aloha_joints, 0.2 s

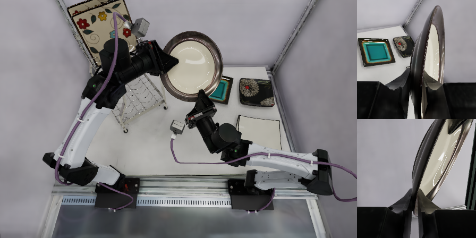R joints 73 63 50 26 44 -100, 233 -47 423, 87 45 18, -16 -8 98, 7. L joints -33 81 108 -31 13 -31, 308 45 510, 70 -71 -10, -57 -63 52, 14. Camera -171 15 969, 49 1 -87, 2 -100 -1
[-0.575, 1.406, 1.888, -0.547, 0.226, -0.543, 0.16, 1.277, 1.092, 0.878, 0.462, 0.775, -1.754, 0.08]

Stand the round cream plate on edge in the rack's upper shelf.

[-0.580, 1.405, 1.887, -0.528, 0.212, -0.542, 0.00, 1.280, 1.093, 0.878, 0.451, 0.768, -1.759, 0.30]
